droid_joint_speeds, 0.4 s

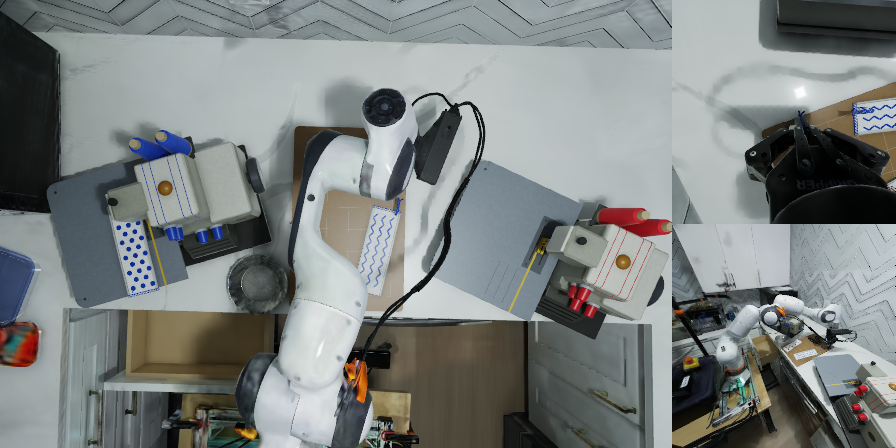R joints -2 44 -14 -66 -5 109 -84, 723 -204 35, -8 -24 -97, -95 31 0, 7. Camera 536 -60 1147, 3 0 -100, 7 -100 0

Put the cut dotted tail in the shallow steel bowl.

[-0.07, 0.01, 0.01, 0.23, 0.01, -0.20, -0.08, 1.00]
